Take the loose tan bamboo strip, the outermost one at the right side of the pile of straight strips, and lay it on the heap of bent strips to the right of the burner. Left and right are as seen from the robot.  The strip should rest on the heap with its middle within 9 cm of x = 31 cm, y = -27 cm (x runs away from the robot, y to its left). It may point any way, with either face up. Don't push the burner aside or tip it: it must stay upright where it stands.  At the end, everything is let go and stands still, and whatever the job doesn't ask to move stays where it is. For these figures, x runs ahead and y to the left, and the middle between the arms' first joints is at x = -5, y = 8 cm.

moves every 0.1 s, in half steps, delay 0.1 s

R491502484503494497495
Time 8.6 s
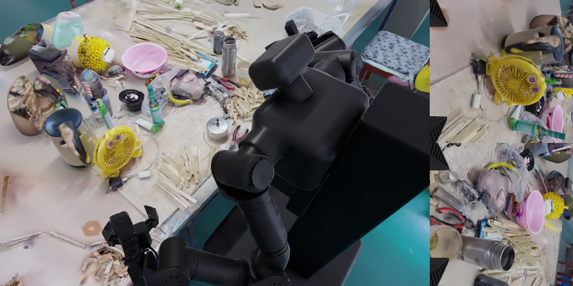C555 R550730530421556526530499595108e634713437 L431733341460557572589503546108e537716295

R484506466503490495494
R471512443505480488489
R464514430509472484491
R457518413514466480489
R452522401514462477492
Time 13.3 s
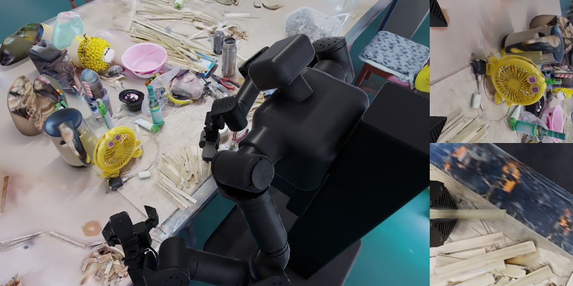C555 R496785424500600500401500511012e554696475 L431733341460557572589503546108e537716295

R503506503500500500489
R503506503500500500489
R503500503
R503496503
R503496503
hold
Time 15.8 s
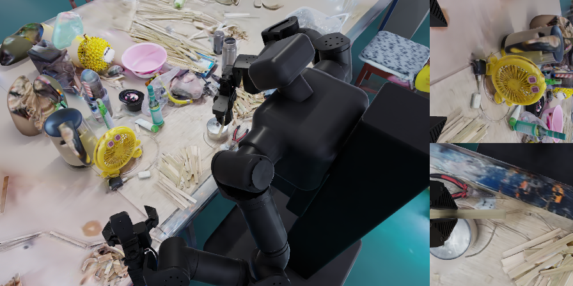C555 R512752454500600500406500533012e576677496 L431733341460557572589503546108e537716295

R555502601499522501490
R555502604500522500490
R555508604500522500490
R553514605500522500490
R555526601501522499490
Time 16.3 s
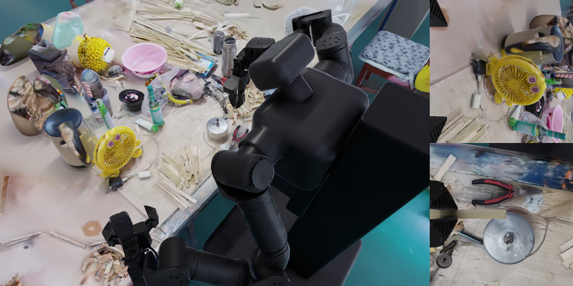C555 R524753477500600499412500548012e602672499 L431733341460557572589503546108e537716295

R552534601503522500490
R551550591500518500490
R549562585501516499490
R537572563500508497490
R526576541
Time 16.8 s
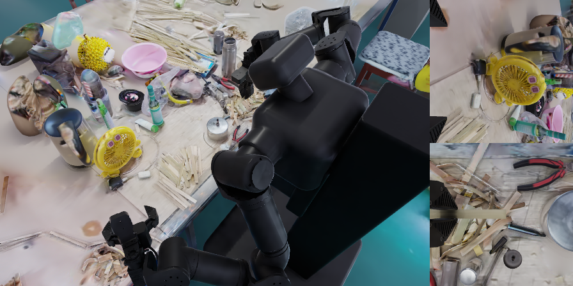C555 R537763501499600500422499562012e617667497 L431733341460557572589503546108e537716295

R519568521e499530493
R514558509e496532493
R505540503
R503524503
R498512504
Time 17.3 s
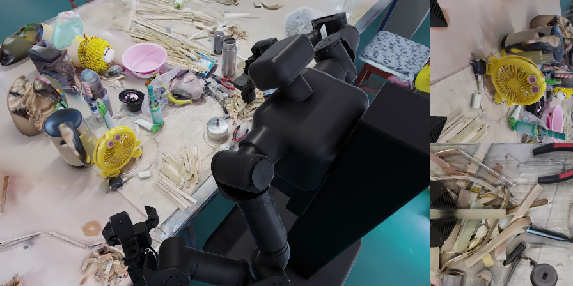C555 R541778506500600499422501563012e617672495 L431733341460557572589503546108e537716295

R498510504
R500506503
hold
hold
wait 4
R500502500500502500521
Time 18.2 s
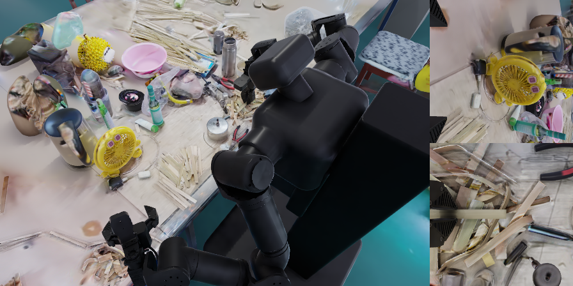C555 R541780507500600500422500563012e616673495 L431733341460557572589503546108e537716295

R500500500500502500521
R499498499500500500517
R497498500500500500507
hold
hold
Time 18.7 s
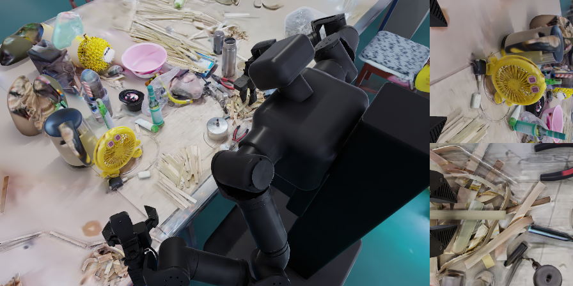C555 R541780507500600500422500563031e616673495 L431733341460557572589503546108e537716295

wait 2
R500484500
R500470500
R497444503
R499426501
R496426504
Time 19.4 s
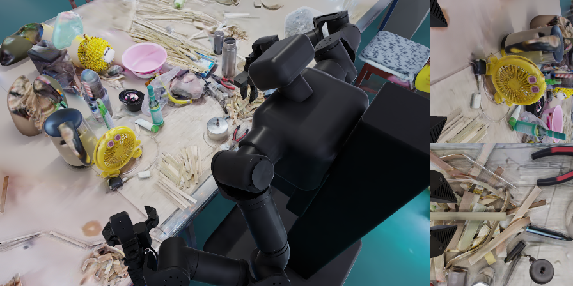C555 R541774506501600499422501563031e618671495 L431733341460557572589503546108e537716295

R497434503
R497456503
R497472503
R500486500
R500494500
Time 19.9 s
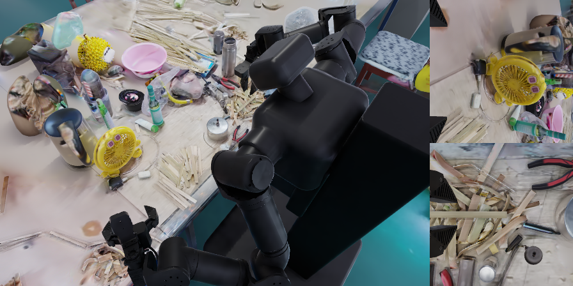C555 R541760507500600500422500563031e621665496 L431733341460557572589503546108e537716295

hold
hold
hold
hold
hold
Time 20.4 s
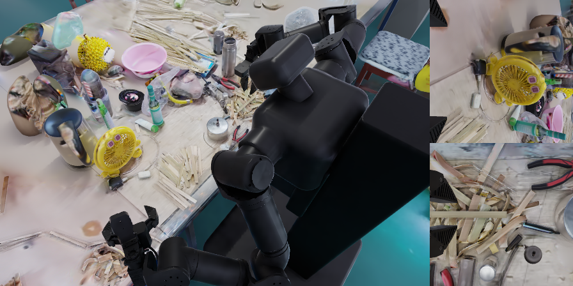C555 R541760507500600500422500563031e621665496 L431733341460557572589503546108e537716295

hold
hold
hold
hold
hold
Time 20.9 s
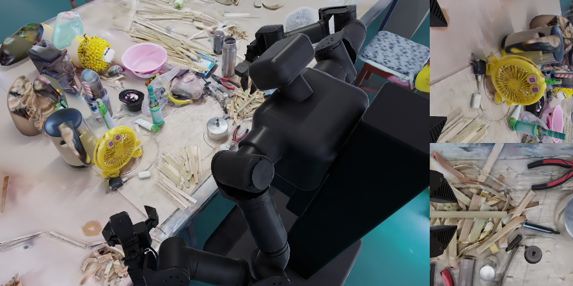C555 R541760507500600500422500563031e621665496 L431733341460557572589503546108e537716295

hold
hold
hold
hold
hold
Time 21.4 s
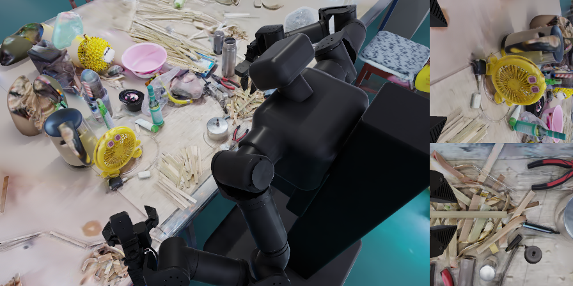C555 R541760507500600500422500563031e621665496 L431733341460557572589503546108e537716295

done
